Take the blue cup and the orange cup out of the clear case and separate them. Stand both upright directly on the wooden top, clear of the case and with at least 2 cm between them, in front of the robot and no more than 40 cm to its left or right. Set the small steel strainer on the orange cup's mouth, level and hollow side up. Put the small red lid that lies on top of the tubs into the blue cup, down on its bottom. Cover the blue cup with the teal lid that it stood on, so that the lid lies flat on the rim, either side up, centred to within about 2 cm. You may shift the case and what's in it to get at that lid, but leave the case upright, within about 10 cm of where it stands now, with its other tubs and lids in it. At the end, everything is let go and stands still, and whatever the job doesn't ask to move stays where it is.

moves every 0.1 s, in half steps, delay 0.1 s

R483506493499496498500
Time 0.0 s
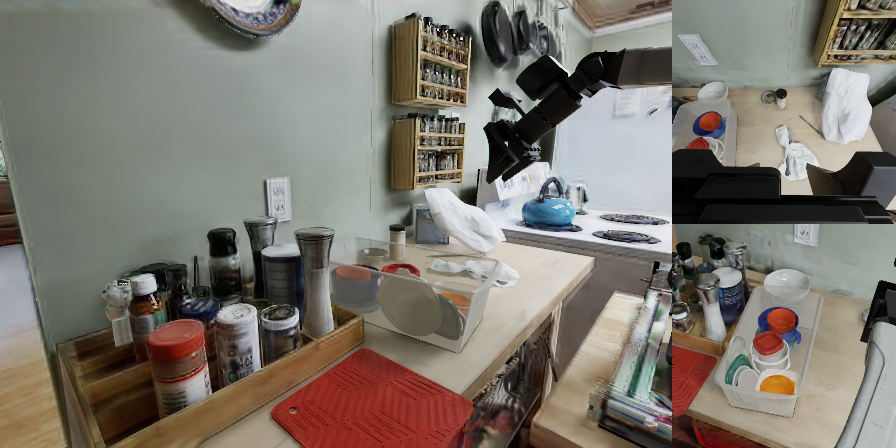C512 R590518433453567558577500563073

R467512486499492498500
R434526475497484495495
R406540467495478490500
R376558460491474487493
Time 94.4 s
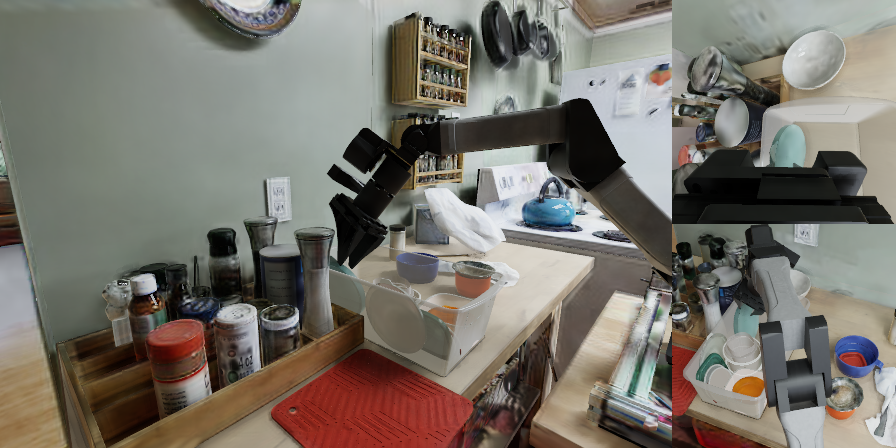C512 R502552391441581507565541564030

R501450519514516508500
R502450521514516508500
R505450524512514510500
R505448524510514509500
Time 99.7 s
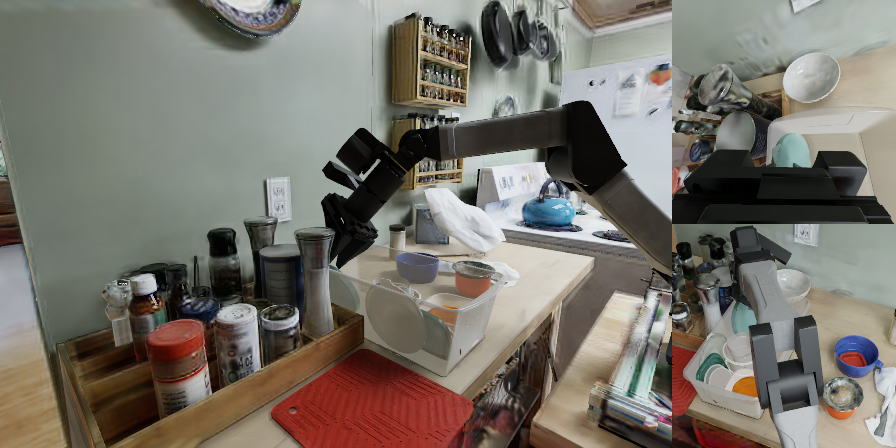C512 R496552392438575523569538562030

R507510498
R507510498
R509510498
R509510498
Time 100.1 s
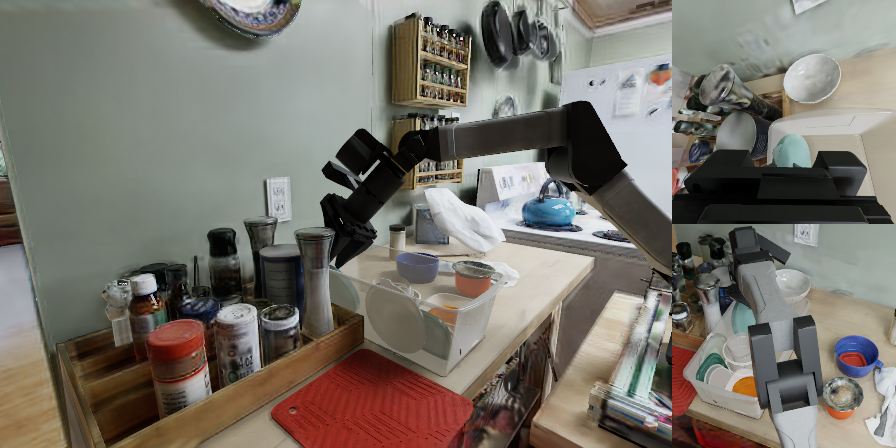C512 R495552392438575523568537563030

R509510498
R511508497500500494500
R511508497500500494500
R513510499498500493500
R514510502498498493500
R517510505498498491500
R521510508496498491500
R524508511495498490500
R528508512495496490500
R530506513493496490500
R533506516493496488500
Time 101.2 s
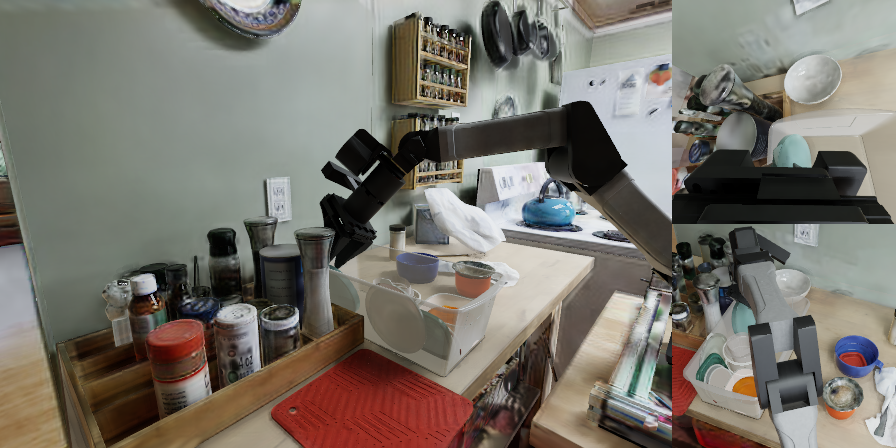C512 R495552392437575523568538563030

R538506519493496488500
R540506522494496486500
R542506527494498486500
R546504530494498484500
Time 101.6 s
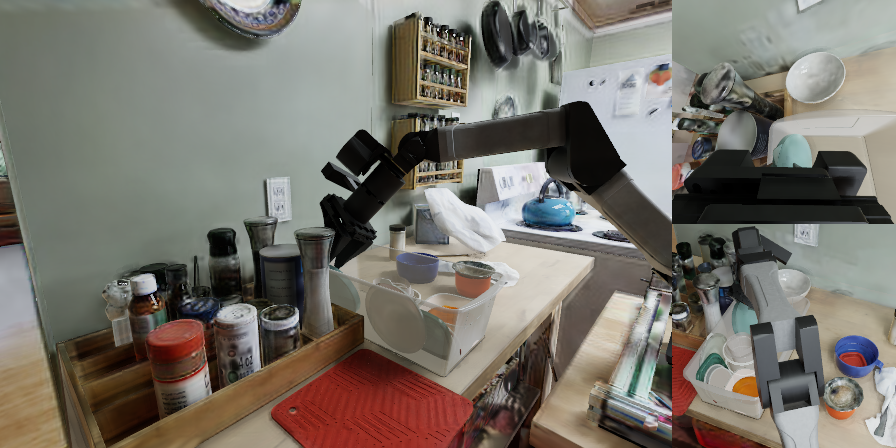C512 R495553392437575519566539564030

R549504533494500484500
R552504536495502482500
R556504537495502482500
R558504537495502480500
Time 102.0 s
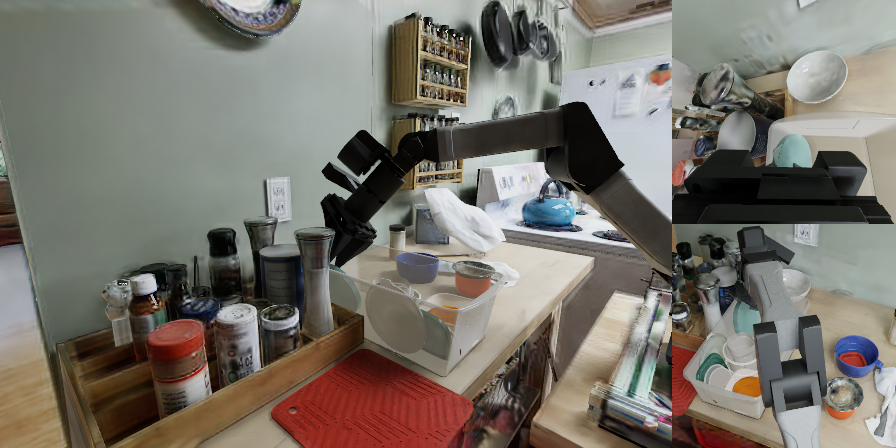C512 R496552393436575516564541565030

R557506535497502480500
R555506533500504479500
R554506530500504479500
R552506528500504479500
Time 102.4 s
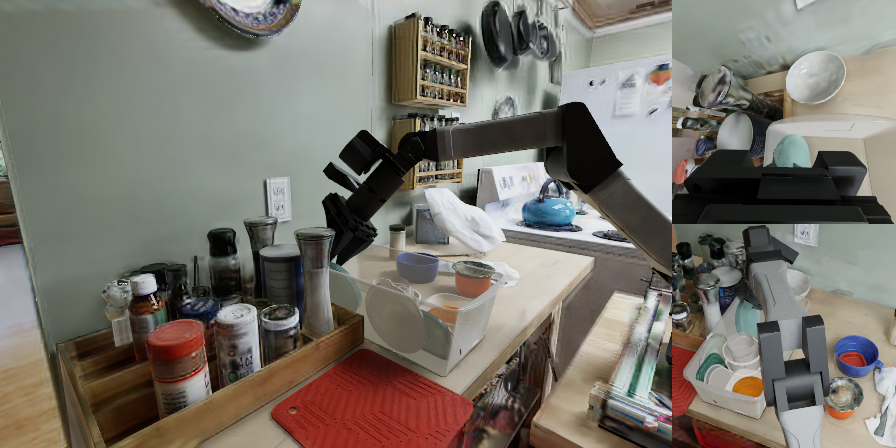C512 R496552394436575514564542565030

R552506528500504479500
R552506528500504479500
R549506525501504482500
R544508519501504484500
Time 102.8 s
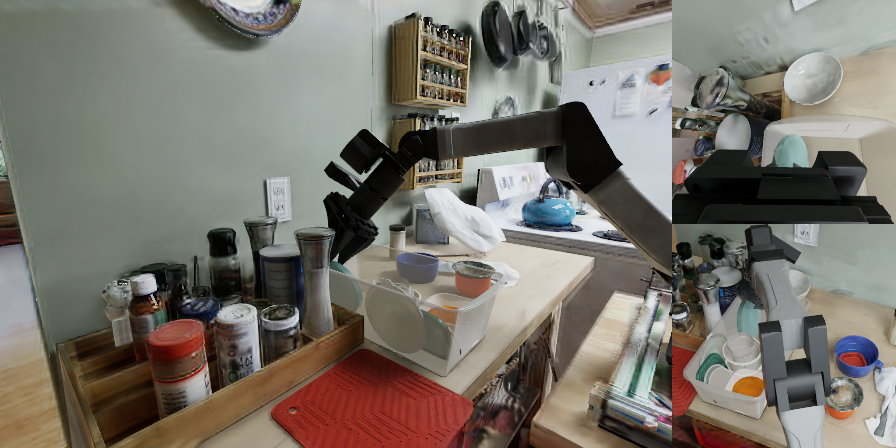C512 R498552396436576515564541564030

R542510512499504483500
R537512509499504483500
R530514504500502485500
R521514500499502489500
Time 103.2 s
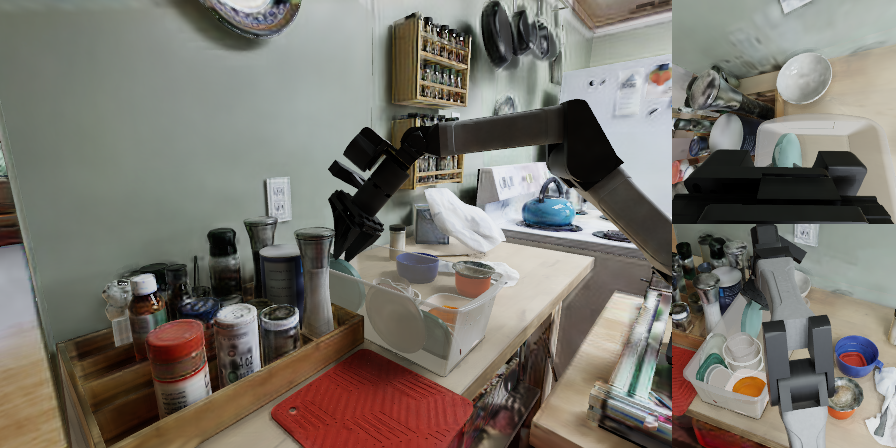C512 R501551398440578515567539564030

R511512497500500494500
R506512495
R504512495
R502512494
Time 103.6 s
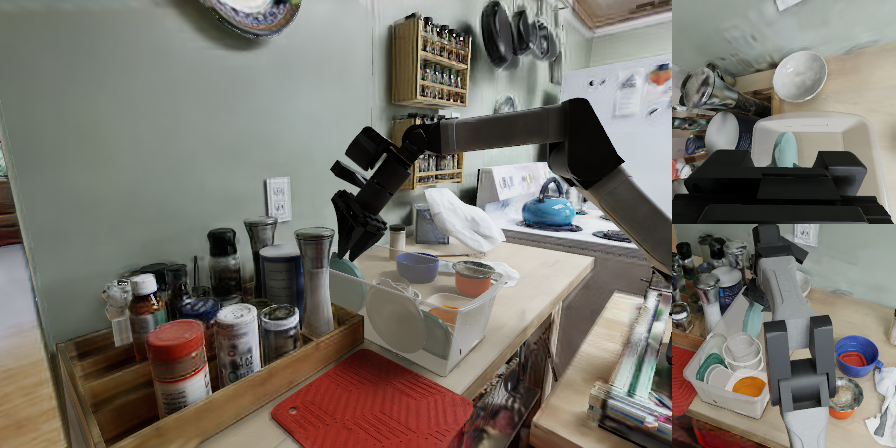C512 R503551399441579516567537564030

R502512494
R502512494
R502512494
R502512494
R502512494
R502512494
R502512494
R502504494
R503496497501502498500
R501486496502502501500
R499478496501502502500
R497470495505504506500
R495460494509504507500
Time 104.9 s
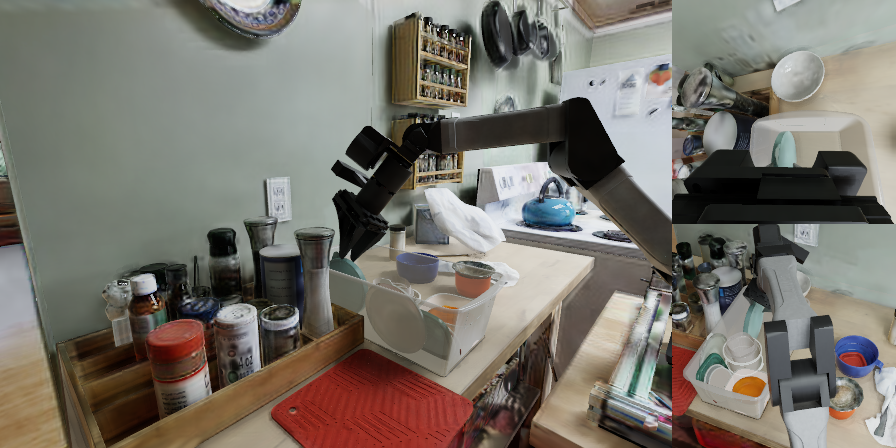C512 R504551399443580517569536563030

R491458493517504507507
R484454489523504509507
R479452488528502510509
R471450479532500511500
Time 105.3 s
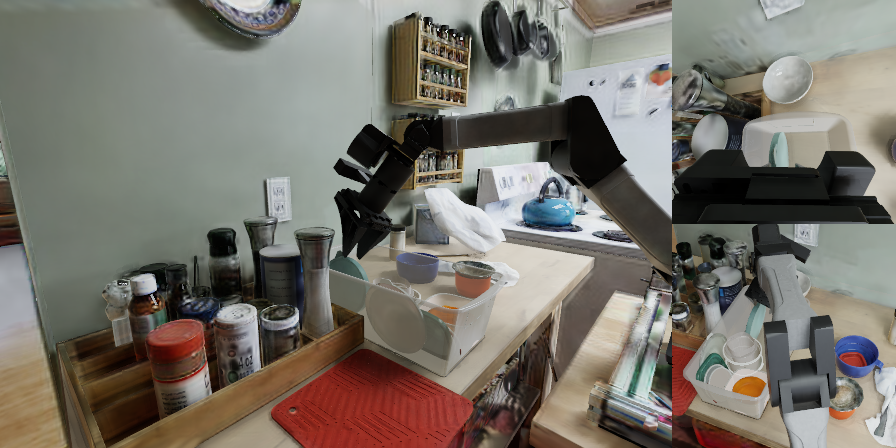C512 R506551402447581525572528563039

R467450476534496512508
R465452477533496514500
R464456481530494513505
R463458485527494514500
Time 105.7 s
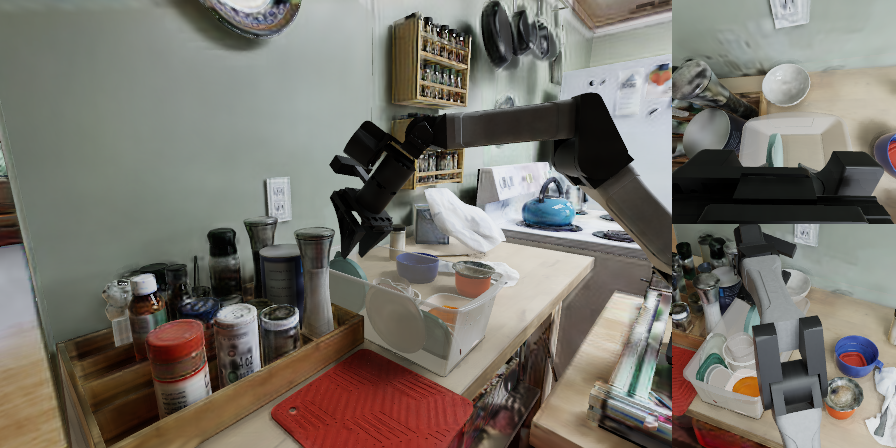C512 R506550401450578537572514568047

R462464487523494513500
R462470489519492514500
R460478486513492514500
R459486484506492514500
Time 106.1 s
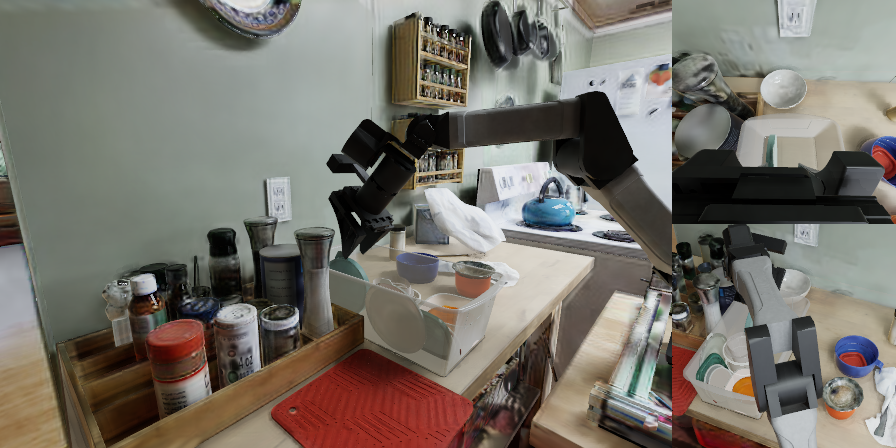C512 R507549401453575546571502570048

R457494481502494515500
R456500479498494514500
R457506477494494515500
R455512475492494514500
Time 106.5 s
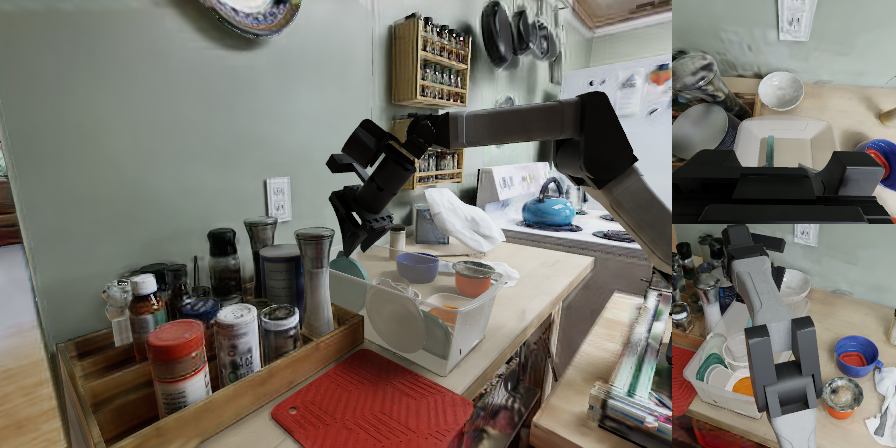C512 R507549402453574548571499570048

R455518475492494512500
R455522475490494512500
R455522475490494512500
R456522473490494512500
R456522471490494512500
R456522471490494512500
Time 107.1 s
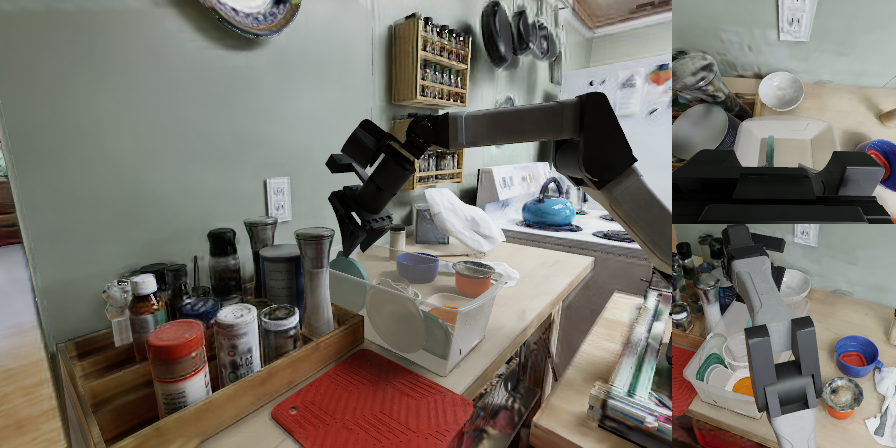C512 R507549402453574548571499570048

R456522471490494512500
R456522471490494512500
R464520475491494510500
R474520476492496506500
R481520478491496504500
